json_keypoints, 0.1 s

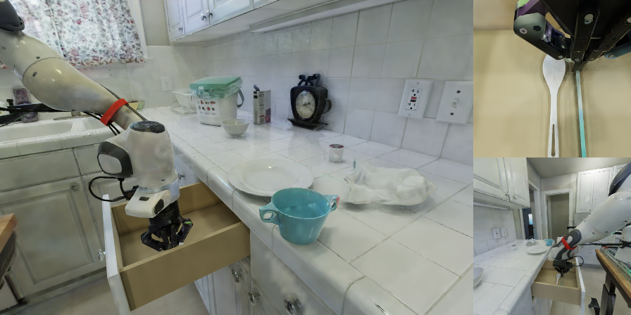R 464 37 45, 1 0 -100, -100 0 -1, 4. Camera 388 -478 495, 45 82 -36, 87 -49 -4
{"arm": {"points": [463.2, 36.7, 164.9, 476.0, 36.7, 45.0, 452.3, 36.6, 44.9]}}

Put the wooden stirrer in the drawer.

{"arm": {"points": [464.5, 36.0, 167.7, 485.4, 35.9, 47.7, 443.3, 35.7, 47.7]}}
